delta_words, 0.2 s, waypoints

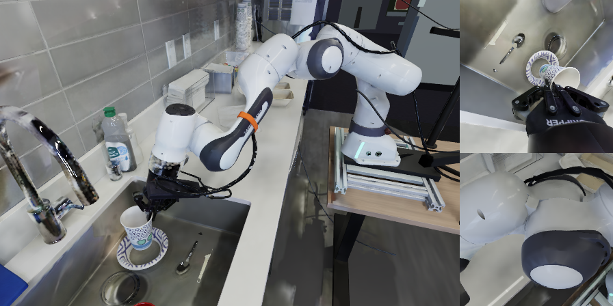R -231 594 533, -33 93 -16, -84 -36 -40, 9. Camera 742, 0 57 82, 100 0 0

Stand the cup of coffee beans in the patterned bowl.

R left 3 down 28 near 1 tipaway 1 tipright 1 close 1
